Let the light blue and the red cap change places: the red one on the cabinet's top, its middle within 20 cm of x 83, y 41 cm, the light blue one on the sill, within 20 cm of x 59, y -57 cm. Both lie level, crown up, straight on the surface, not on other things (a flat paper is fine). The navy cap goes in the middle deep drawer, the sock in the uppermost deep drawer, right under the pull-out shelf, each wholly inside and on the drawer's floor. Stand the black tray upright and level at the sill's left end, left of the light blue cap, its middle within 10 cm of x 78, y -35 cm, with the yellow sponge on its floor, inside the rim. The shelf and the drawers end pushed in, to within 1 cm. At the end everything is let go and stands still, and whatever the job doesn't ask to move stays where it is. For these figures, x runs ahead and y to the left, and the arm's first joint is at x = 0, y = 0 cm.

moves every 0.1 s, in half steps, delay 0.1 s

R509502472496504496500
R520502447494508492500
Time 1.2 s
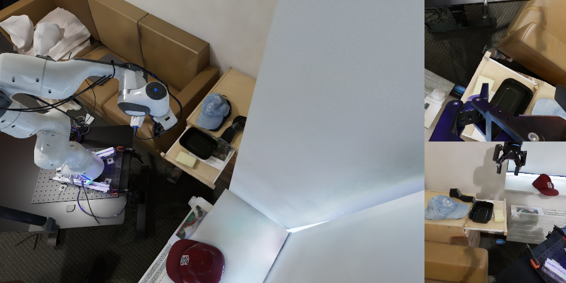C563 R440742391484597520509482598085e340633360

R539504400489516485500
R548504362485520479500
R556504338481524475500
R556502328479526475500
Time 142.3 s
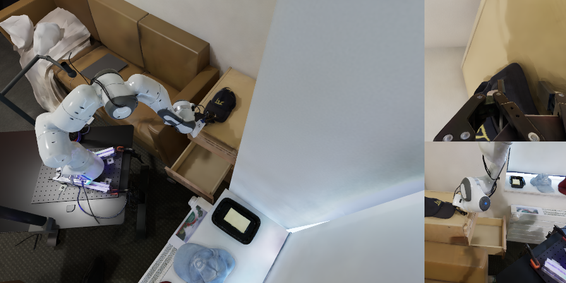C563 R510810445582549528453587486047e405685393

R526500501
R522500501
R520500499
R514500499
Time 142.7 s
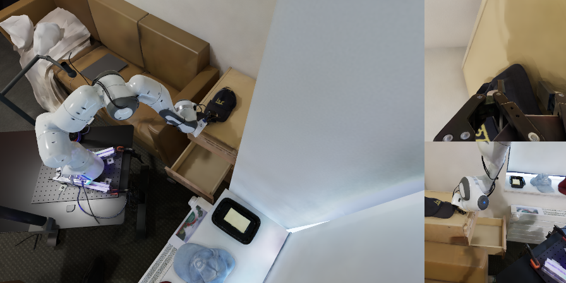C563 R513810446582549529452587487047e406686393

R510500496
R508500496e506504492
R506500494
R506500494
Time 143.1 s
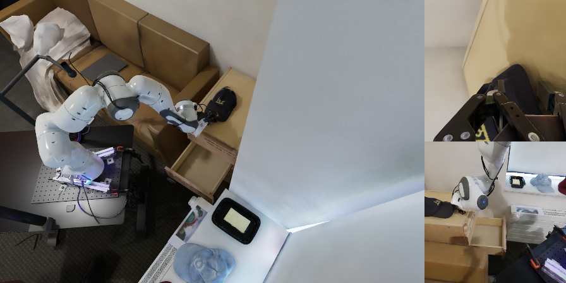C563 R514810447582549529453587486047e406687393

R506500494
R504500494
R504500496
R502500496
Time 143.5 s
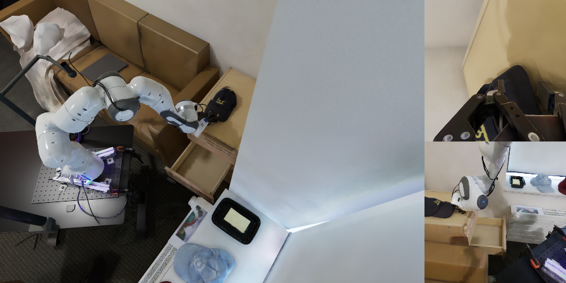C563 R514810446582549529453587485047e407687392

R502500496
R500500496
hold
hold
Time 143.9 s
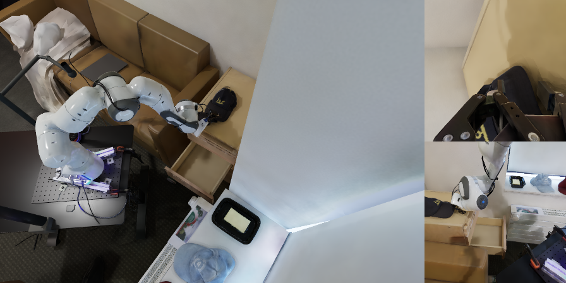C563 R514810446582549528453587485047e407687392

hold
hold
R500500498500500500487
R500500498500500500487
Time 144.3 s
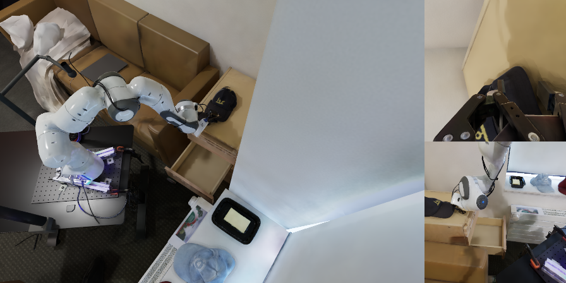C563 R514810446582549528453587485045e407688392

R500498498500500500478
R502490504500498498488
R500486506500498496485
R502480506502498494494
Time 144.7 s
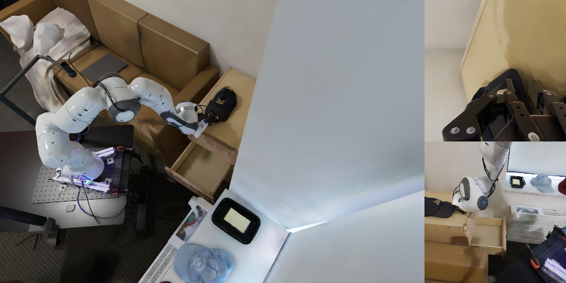C563 R514812445582550527452587485024e407688392

R504474508502498492494
R502474508502498492500
R500476508502498492500
R496478508502498494500
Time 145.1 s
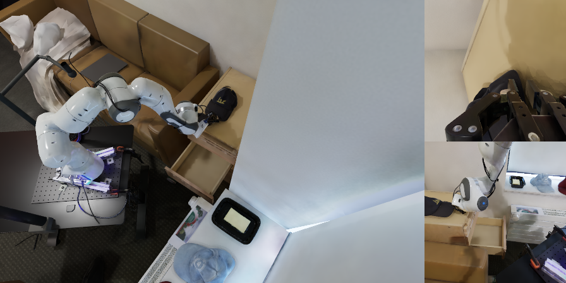C563 R515811445583548527454588486017e407688392

R496478508502498494500
R496478508
R496478508
R496480508
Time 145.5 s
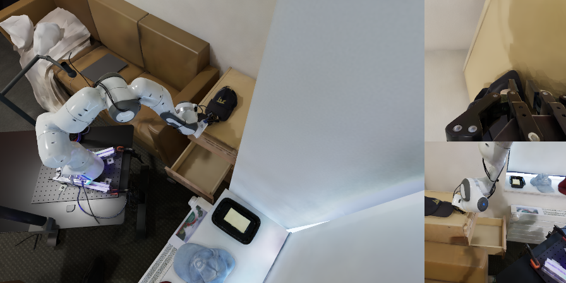C563 R515811445584547527455588486017e407688392

R496480506
R496482504
R496486502
R496492500
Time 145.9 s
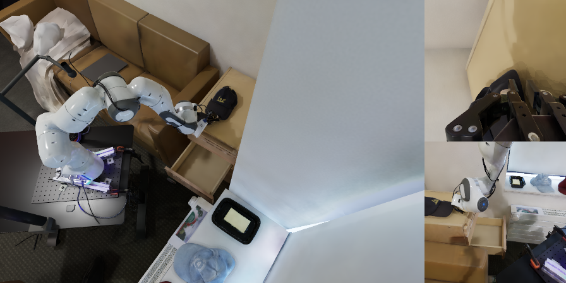C563 R515809446584546528457589486017e407687392

hold
hold
R500504500
R502504500
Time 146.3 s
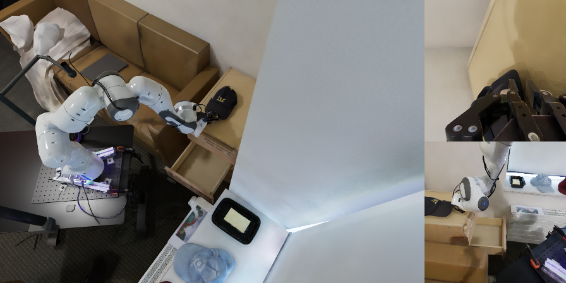C563 R514808446584546528456589486017e406686392

R504502500
R504502500
R504502500
R504502500
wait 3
R504500502502500498500
R504498502502500492494
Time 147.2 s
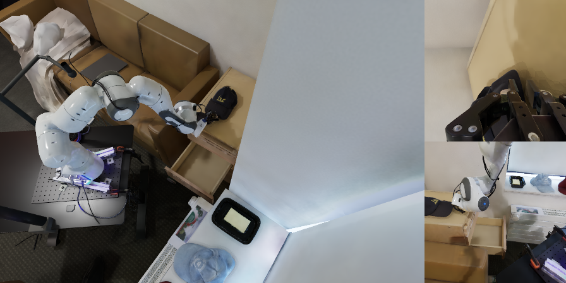C563 R514808446584546528457589486017e406686392

R504496502505502486494
R500498502505502484493
R496502502505502486500
R494504500502502490500
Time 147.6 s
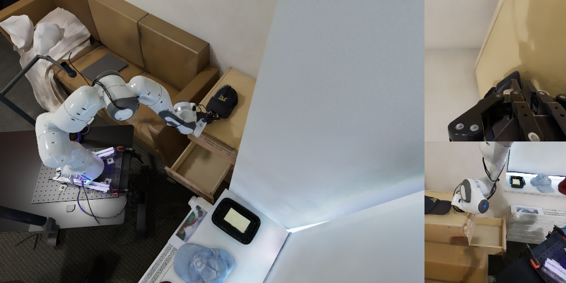C563 R516806446587539529463592489010e406686393

R494504498502504494500e489502524
R483504485e483492523
R471504475
R460504464
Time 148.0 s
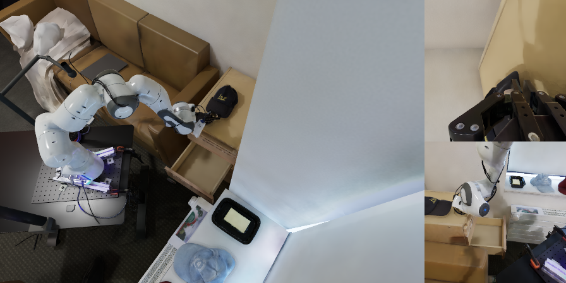C563 R515807447589536529466593490009e405687395

R454500456
R450492452498506500500e476458507
R448488452e471454511
R446486455
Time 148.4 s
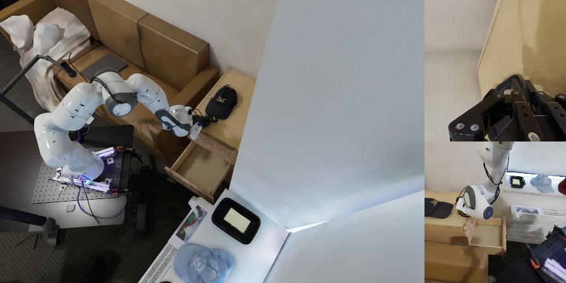C563 R511809442589535528466594490009e403685397

R444486455
R444488453
R444490451500504502500
R444490451e472462509
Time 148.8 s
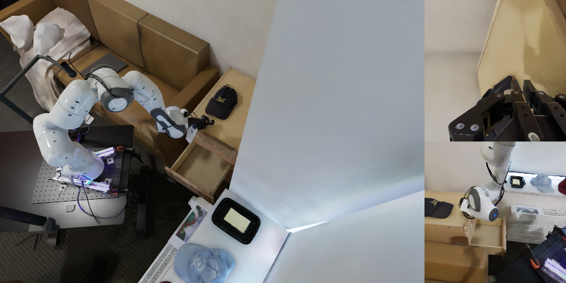C563 R505808437590535527467594491009e401681398

R444490453500504500500e469464515
R446488459
R448488466
R456490466
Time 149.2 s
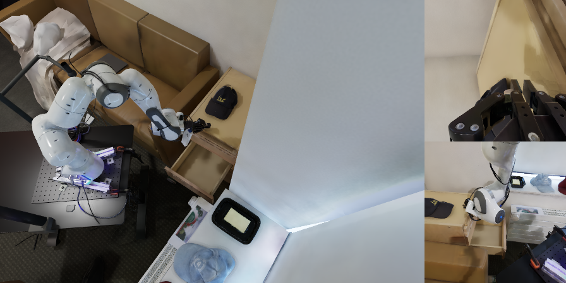C563 R499808432590534526467594491009e398678400

R464490466
R467490468e477478511
R469490473e475482517
R469490479
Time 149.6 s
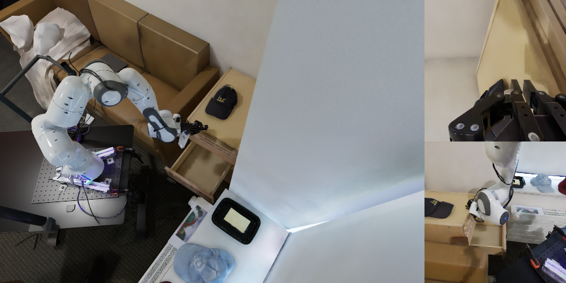C563 R495808428590534526467594492009e396676400

R473492485
R477494483
R479494479
R483494481e484488509
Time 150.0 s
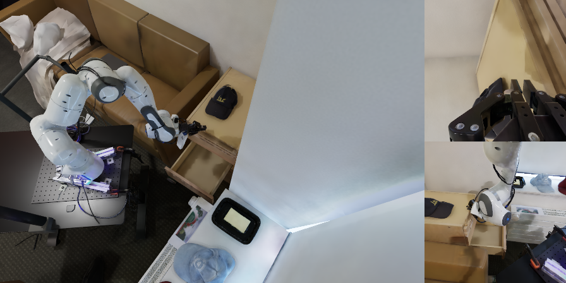C563 R493808427590534526467594492009e394675403

R485494483e486490509
R486494489
R486496491
R486498489
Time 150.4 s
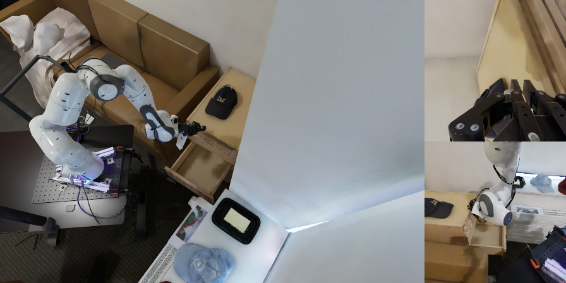C563 R492807427590534527467594492009e392675404

R489498485
R491498486
R494496490
R496496494
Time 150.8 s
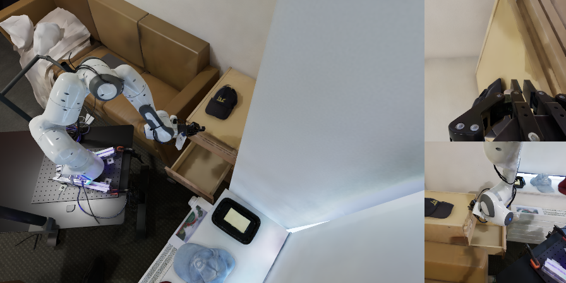C563 R491807426590535526466594491009e392674404

R500496498
hold
hold
hold
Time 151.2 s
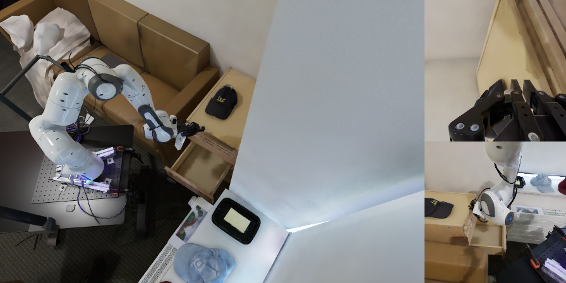C563 R491806425590535525466594492009e392673404

hold
hold
hold
hold
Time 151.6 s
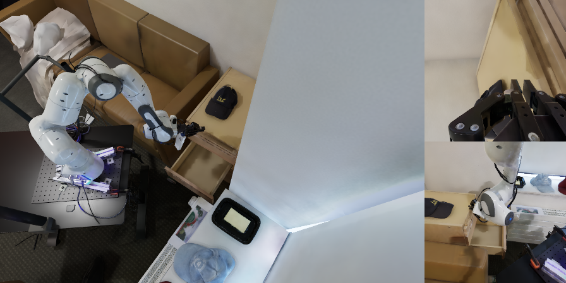C563 R491806425590535525466594491009e392673404

hold
hold
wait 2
R515498521500500504509
R528494541498498508509
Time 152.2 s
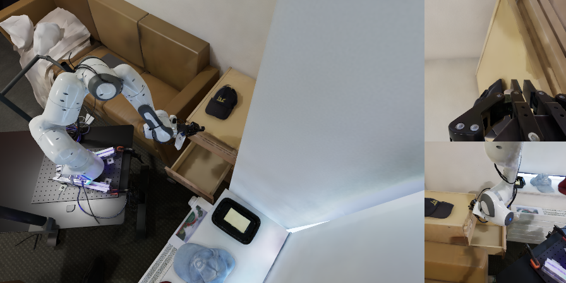C563 R491806425590535525466594491009e392673404

R543492566495498514520
R554488579495496516512
R545490560497496512511
R545494560497496512513
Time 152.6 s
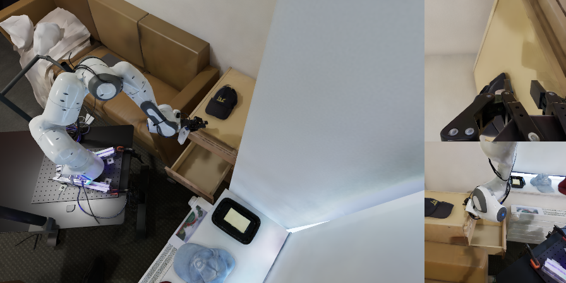C563 R495804434588539526462592489030e392674404

R545500556495496514512e512526509
R538506544495498512512
R542516542495496512512
R544528536495496512505
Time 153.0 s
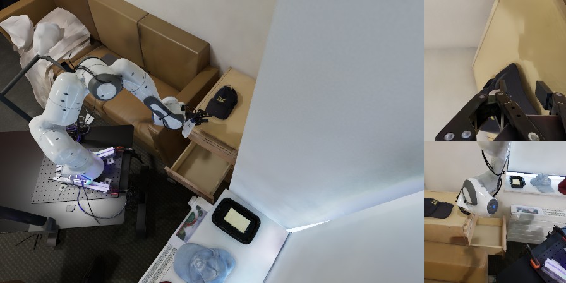C563 R501801443585544528457590488043e392674404

R537532524496498510500
R539538518496498508500
R537542514496496508500
R534542512496496506500
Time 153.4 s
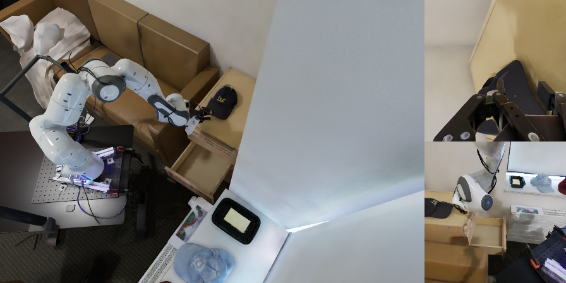C563 R504802446584547528455588487047e394677405

R532540511496496506500
R528538511496496506500e533542487
R526536511498496506500e533538484
R524534509498496506500
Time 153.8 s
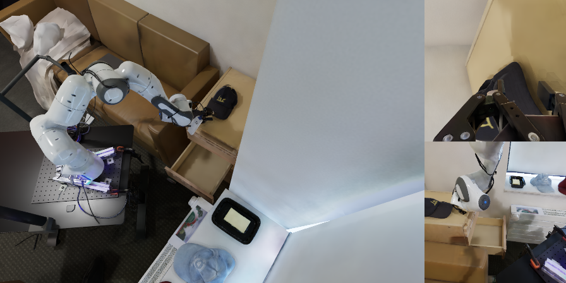C563 R507805447583549528453587486047e397681404

R522534505
R518534507
R516534509
R512530509
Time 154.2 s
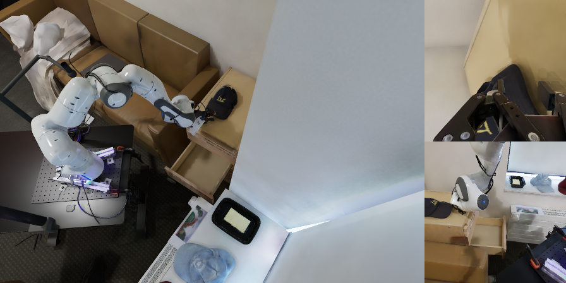C563 R509807447582549528453587486047e399683403

R510526506e516526495
R508522504e514522493
R508520502
R508518502
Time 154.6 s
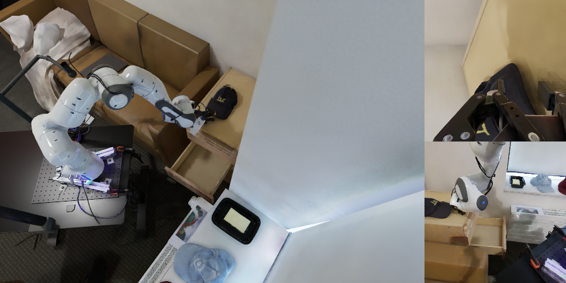C563 R510808448582550528453587485047e400685402

R508518502
R506518504
R504514504
R502508504
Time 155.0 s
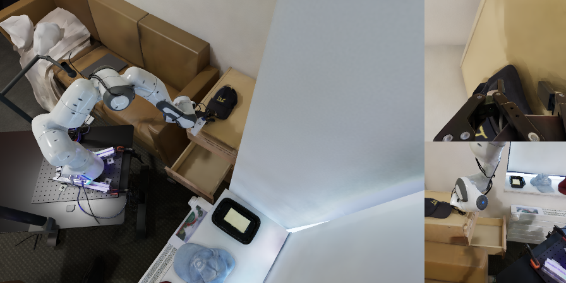C563 R511810448582551528452586484047e401686402

hold
R498504500
R496504498
R496504498
